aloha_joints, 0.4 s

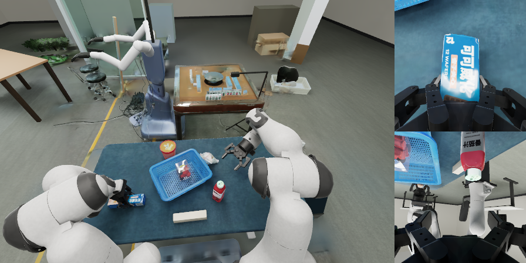R joints 4 21 -20 -106 44 70 -17, 461 -190 275, -49 76 -43, -83 -56 -4, 85. L joints 42 19 -13 -139 -31 138 99, 400 387 34, -1 -47 -88, -100 -2 2, 50. Camera -45 18 1063, 69 -5 -72, -7 -100 0
[0.730, 0.327, -0.233, -2.422, -0.536, 2.409, 1.724, 0.58, 0.067, 0.370, -0.354, -1.845, 0.766, 1.218, -0.290, 1.00]

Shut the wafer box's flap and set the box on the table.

[0.735, 0.359, -0.228, -2.389, -0.538, 2.431, 1.735, 0.12, 0.031, 0.485, -0.364, -1.688, 0.689, 1.126, -0.323, 1.00]
